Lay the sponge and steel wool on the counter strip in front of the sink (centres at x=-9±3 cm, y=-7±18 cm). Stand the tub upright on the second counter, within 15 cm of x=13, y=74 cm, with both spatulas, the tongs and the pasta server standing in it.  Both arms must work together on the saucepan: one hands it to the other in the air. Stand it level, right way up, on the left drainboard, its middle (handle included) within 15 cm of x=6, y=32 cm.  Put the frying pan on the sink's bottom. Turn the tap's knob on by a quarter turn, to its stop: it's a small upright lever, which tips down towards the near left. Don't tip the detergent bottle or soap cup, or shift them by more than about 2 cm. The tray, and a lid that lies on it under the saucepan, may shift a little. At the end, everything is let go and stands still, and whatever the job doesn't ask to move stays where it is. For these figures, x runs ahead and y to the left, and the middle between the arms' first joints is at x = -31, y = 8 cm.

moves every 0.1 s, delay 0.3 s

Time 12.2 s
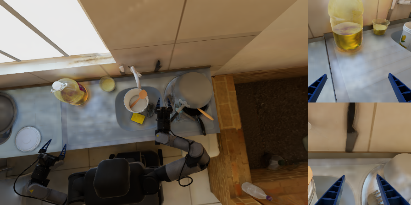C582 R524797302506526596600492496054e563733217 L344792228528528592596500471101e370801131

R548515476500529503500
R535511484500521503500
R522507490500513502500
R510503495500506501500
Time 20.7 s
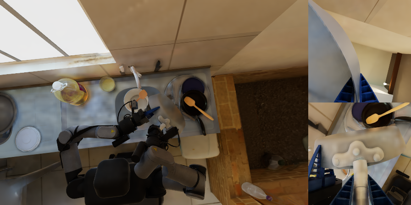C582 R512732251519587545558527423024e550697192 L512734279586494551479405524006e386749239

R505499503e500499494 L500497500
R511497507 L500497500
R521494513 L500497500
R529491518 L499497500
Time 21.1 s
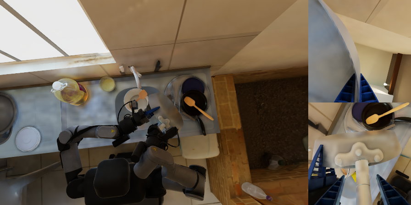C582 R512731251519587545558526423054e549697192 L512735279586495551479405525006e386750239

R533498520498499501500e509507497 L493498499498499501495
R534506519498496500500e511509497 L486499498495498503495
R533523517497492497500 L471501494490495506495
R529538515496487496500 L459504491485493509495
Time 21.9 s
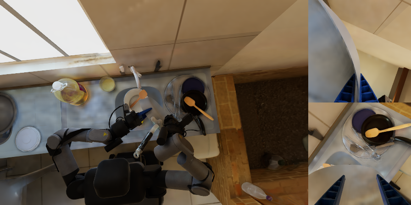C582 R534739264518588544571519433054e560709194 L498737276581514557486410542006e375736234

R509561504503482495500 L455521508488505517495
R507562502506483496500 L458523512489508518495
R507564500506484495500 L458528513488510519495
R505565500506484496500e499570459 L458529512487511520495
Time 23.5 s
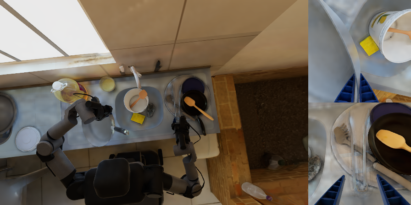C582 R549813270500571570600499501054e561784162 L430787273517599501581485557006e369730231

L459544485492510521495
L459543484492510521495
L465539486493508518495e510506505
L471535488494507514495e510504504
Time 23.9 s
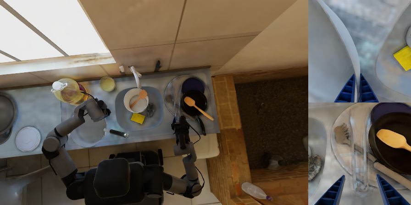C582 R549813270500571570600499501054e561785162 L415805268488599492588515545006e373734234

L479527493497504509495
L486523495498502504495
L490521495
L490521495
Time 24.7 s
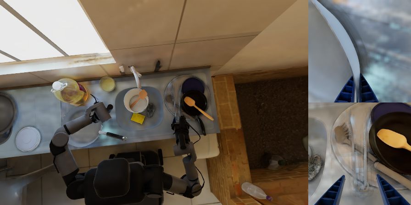C582 R549813270500571570600499501054e561785162 L401828264465593488587537533006e376741236

L497501497
L497501497
L497501497
L497501497
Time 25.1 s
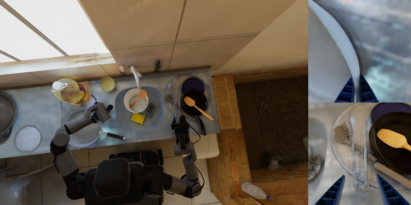C582 R549813270499571570600499501054e561785162 L400829264464593488587538532006e377741236

L497500498
L498500498
hold
hold
hold
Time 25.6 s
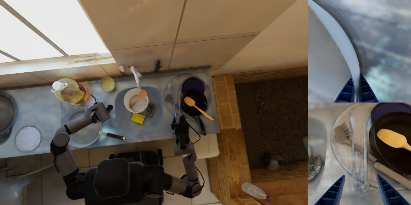C582 R549813270499571570600499501054e561785161 L399829263464592487587538532006e377740236

hold
R500504497 L500500500500499501521
R500508495 L500499500500500500521
R501515495 L501500501500500500515
R501520497
R500524504 L503497501
R500525510 L503492501
R499523513e501505510 L506482502e505486499
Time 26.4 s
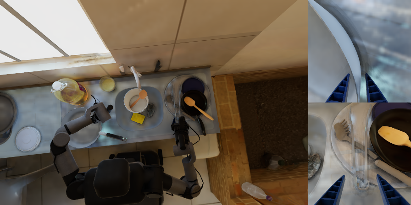C582 R549817269499571570600499502054e560786160 L399829263463592486586539532025e377740236

R499522513e501503510 L508475504e507482498
R500516509499500501460 L508469506501500499500
R499510506499500501460 L508467504
R500504504500500500460 L504464501504496494515
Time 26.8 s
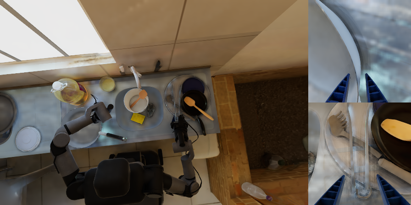C582 R549826273499571570600499502054e558789161 L401824263463592486586539532025e378737236

R500502501500500500466 L500462499506493490515
R501501500500500500466 L492459495509490485509
R501500500500500500467 L488458492511488481500
L485459491511488480500
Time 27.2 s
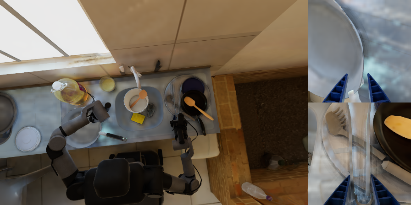C582 R549830275499572570600500502034e558790163 L403811264469594487587533536035e375730232

L487462491510488481500
L490473494508491487500
L493482496505494492500
L498492497502498496500
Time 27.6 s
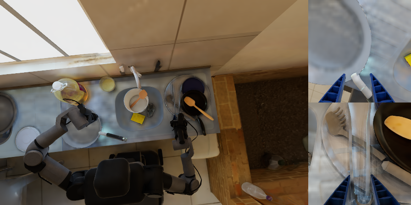C582 R549830275499572570600500502034e558790163 L398794261496600498584504554040e356722218

L499497500
hold
hold
hold
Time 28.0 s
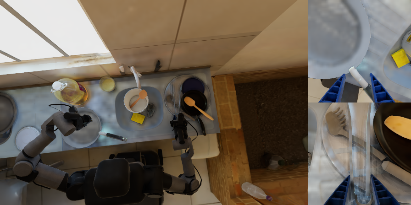C582 R549830275498572570600500502034e558790163 L396788259506600505580492559040e347721208

R500495500
R500489499
R500474501501499498490
R500463502502497497490
R497452505503491492490
R496448506502486487490e524462512
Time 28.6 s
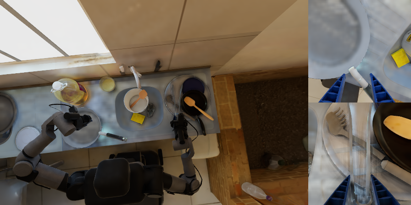C582 R549828274499573569600500502034e560788164 L396788259506600505580492559040e347721208

R493443508503479482469e525454514
R492442508503475478469
R491441509504474478469
R490440510504474478490
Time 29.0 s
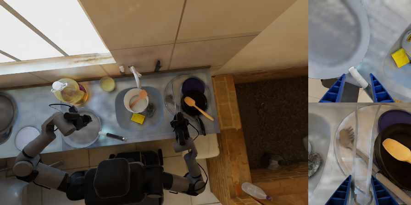C582 R547810275497572569598488518031e567777168 L396788259506600505580492559040e347721208

R492443509504476479490
R492445509504477481490
R494459508503484486490e504473514
R496470507503490491490e502479509
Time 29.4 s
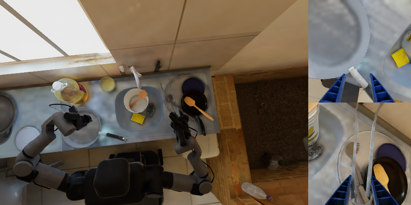C582 R543788278492572569575459551031e573762175 L396788259506600505580492559040e347721208

R498487502501495496490
R500494501
hold
R500498501
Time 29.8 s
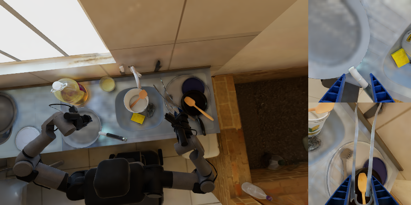C582 R541773280490571569554445564031e574752180 L396788259506600505580492559040e347721208

R499498501
R499498501
R499498501
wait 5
R493499501500496496490
R485499501500492493490
R471499502500483487490
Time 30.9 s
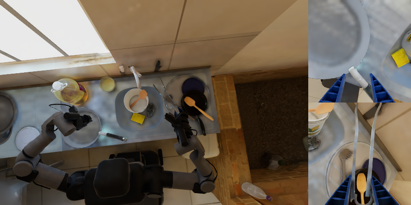C582 R541773280490571570554445564031e574751181 L396788259506600505580492559040e347721208

R461499503499477483490
R456502505499476481490
R456506507499476481490
R458511508499476481490
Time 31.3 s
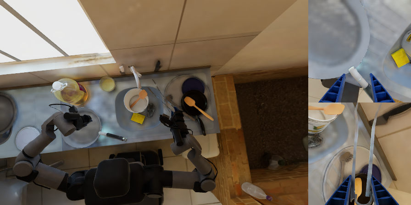C582 R532771281488572568534438571031e574746185 L396788259506600505580492559040e347721208

R460513510499476481490
R467519510499480481490
R473523509499485482490
R479528507500488483490
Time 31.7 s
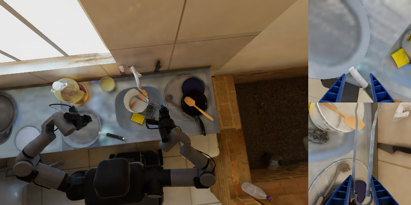C582 R514773284484576564490435575031e570732195 L396788259506600505580492559040e347721208

R483530507501490483490
R485532506501491483490
R484532506501491483490
R484532506500490483490
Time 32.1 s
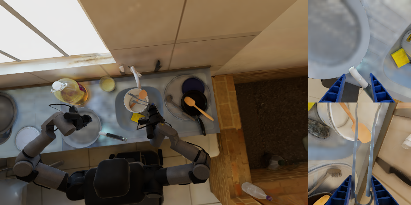C582 R503781289490578562459440568031e561718207 L396788259506600505580492559040e347721208

R484532506500490484490
R486531507501491484490
R486530507501492484490
R490523505501494488526
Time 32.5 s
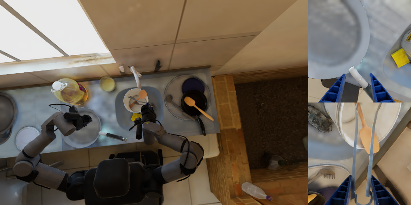C582 R495792292499577564437450559031e547710220 L396788259506600505580492559040e347721208

R494516504501495492526
R498508502500498496522
R501504500
R502501500
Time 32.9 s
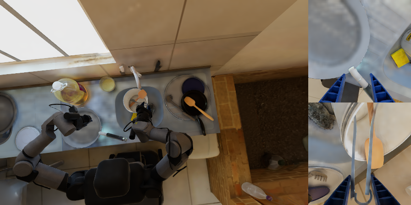C582 R490802295506575566423462551043e534709230 L396788259506600505580492559040e347721208

R502501500
R502501500
R502501500
hold
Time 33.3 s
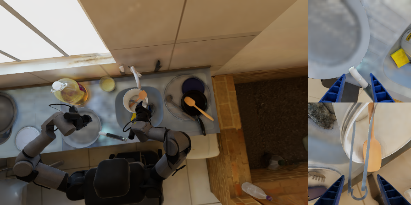C582 R489803295507575566421464550056e532709232 L396788259506600505580492559040e347721208

hold
R501495497
R500489495
R498476489
R497467485
R502468490504497507474
R509473496507496513474
R526488504509494523485
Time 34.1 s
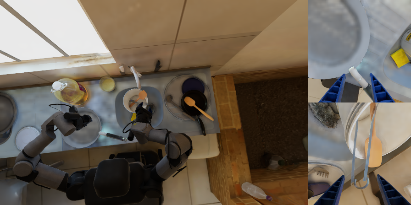C582 R490798291508576565421465551056e535708228 L396788259506600505580492559040e347721208

R535499513512491531500
R547511516512492536500
R550513518512492537500
R555514518511494537500e518554453
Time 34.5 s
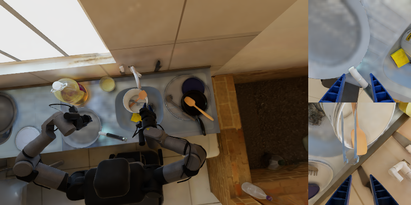C582 R494788292483566573428441536031e556716212 L396788259506600505580492559040e347721208

R557515516511493538500e509556476
R559516505504499533500e505540483
R558519493495503529500e502522487
R556521480484511518500
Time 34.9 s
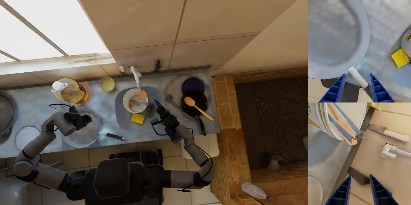C582 R510790299449537577461410518031e573740189 L396788259506600505580492559040e347721208

R552519471477514512500
R551520464473514510500
R552522462472514510500
R553521463472515510500
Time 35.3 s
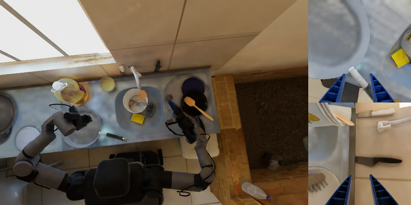C582 R532796296445526579498405530031e574745182 L396788259506600505580492559040e347721208

R555520464473515509500
R553519464474514509500
R553519464474514509500
R550517467475513508500
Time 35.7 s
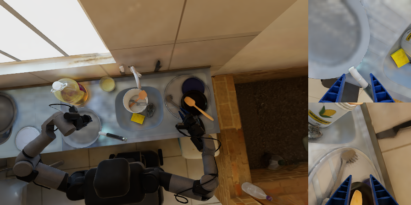C582 R552804282454548575523425562031e572732176 L396788259506600505580492559040e347721208

R546516469476512508500
R534512478483509506500
R523508485489506503500
R509504493495502502500
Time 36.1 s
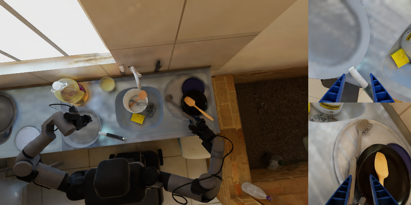C582 R572811268459568561546457578031e570725179 L396788259506600505580492559040e347721208

R503501498
hold
hold
hold
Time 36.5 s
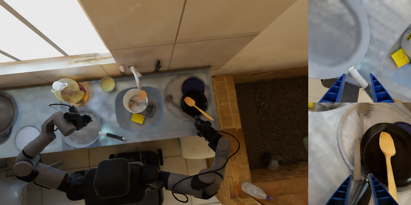C582 R580813263460573555553470579031e570725183 L396788259506600505580492559040e347721208

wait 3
R499505500501501497500
R499509500502503494500
R497515500503503493500
R495520501503503493500
R493523506502502496500
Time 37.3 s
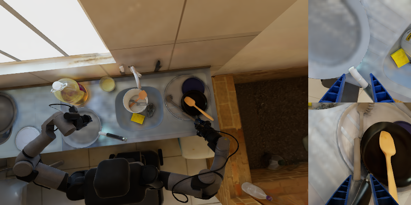C582 R580815263463574556554468578031e570725182 L396788259506600505580492559040e347721208

R492522509501501498500
R493521511
R493520510
R496514508500500500469
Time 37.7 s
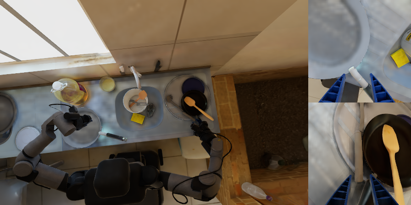C582 R579823265472575560553460575031e570726181 L396788259506600505580492559040e347721208

R497509505500500500469
R499504503500500500483
R500504499499500500485
R500504498499500500485
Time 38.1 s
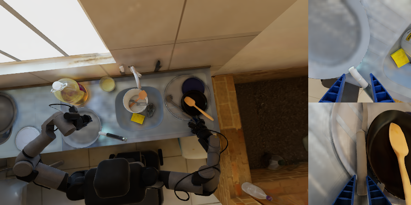C582 R577829269472574561553460574016e571729186 L396788259506600505580492559040e347721208

R500503497499500500485
R500503497
R500503497
R500503497
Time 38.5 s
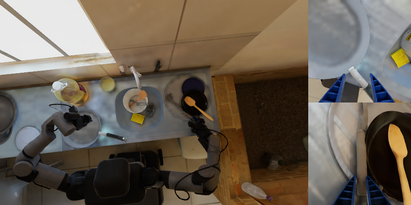C582 R577829270471574561553459574016e571730186 L396788259506600505580492559040e347721208

R500503497
R498497496
R497491495
R495479492
R493470491
R492461495504497497490
R491457499506493495490
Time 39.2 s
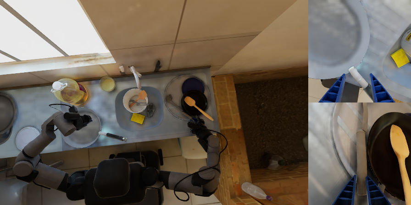C582 R575827268471575560553461575016e571728184 L396788259506600505580492559040e347721208

R491451508509489493490
R491448516512486490490
R490446520514484489490
R489445522514483489490
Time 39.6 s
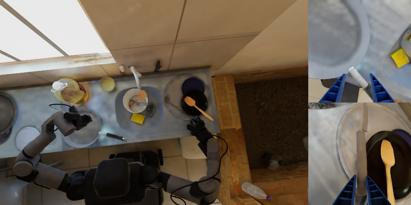C582 R572812266470573562546454576016e568722175 L396788259506600505580492559040e347721208

R491445522515483489490
R491444522515483488490e502507495
R492448521514484489490
R491448521514485491490
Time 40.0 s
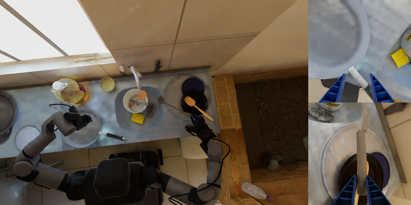C582 R567792273465566567519436574016e567720170 L396788259506600505580492559040e347721208

R493463515510489493490
R496474511507493495490
R498488505503497498490
R499494503
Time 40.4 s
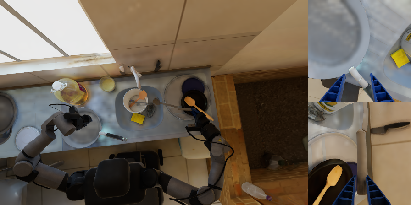C582 R564772281459559570494422562016e568722170 L396788259506600505580492559040e347721208

R500498501
hold
hold
hold
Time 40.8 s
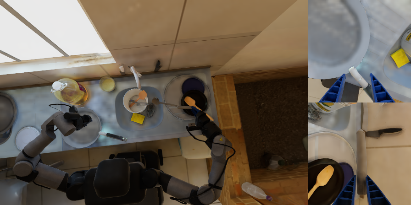C582 R563768282458557570489420559016e568722171 L396788259506600505580492559040e347721208

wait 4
R492499504503496497490
R484499509506493494490
R468498517510487490490
R457497523513482487490
R450496526515479486490
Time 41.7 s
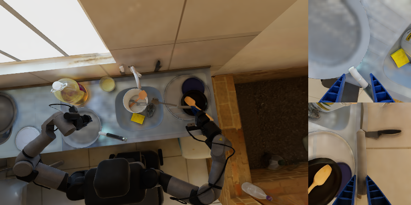C582 R562767284457556571485418556016e568723172 L396788259506600505580492559040e347721208

R449495527516479486490
R450496524515480486490
R452497521514481486490
R454497519513482487490
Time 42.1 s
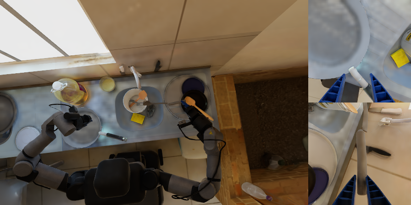C582 R545766293450551570456416531016e570725179 L396788259506600505580492559040e347721208

R454497518513482488490
R454496517514482488490
R456496517513483488490
R458499514512484488490
